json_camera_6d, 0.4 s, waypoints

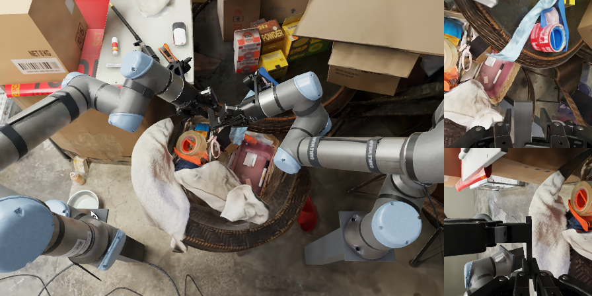R -14 -75 1004, -81 29 51, 58 29 76, 8. L -36 -115 1022, 58 29 76, 80 -39 -46, 41. Camera 1137, -1 -40 -92
{"right": {"position": [-0.014, -0.075, 1.004], "rotation": [-0.073, -0.913, 0.401, 0.584, 0.287, 0.759], "gripper": 0.008}, "left": {"position": [-0.036, -0.115, 1.022], "rotation": [-0.164, -0.875, 0.455, 0.798, -0.390, -0.461], "gripper": 0.041}}

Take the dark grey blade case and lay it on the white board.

{"right": {"position": [-0.014, -0.075, 1.004], "rotation": [-0.074, -0.913, 0.401, 0.583, 0.287, 0.760], "gripper": 0.000}, "left": {"position": [-0.035, -0.113, 1.026], "rotation": [-0.171, -0.872, 0.458, 0.797, -0.395, -0.456], "gripper": 0.000}}
